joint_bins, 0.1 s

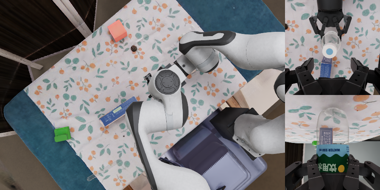R joints -32 29 36 -137 75 123 -21, 438 -15 100, -2 94 -34, -100 -2 0, 47. L joints -24 -6 -6 -130 1 123 14, 433 4 261, 0 3 -100, -100 -1 0, 73. Camera 431 82 1247, 3 -2 -100, -63 -77 0

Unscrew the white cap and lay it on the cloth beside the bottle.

128 129 128 128 128 129 128 22 128 128 128 126 128 131 129 219
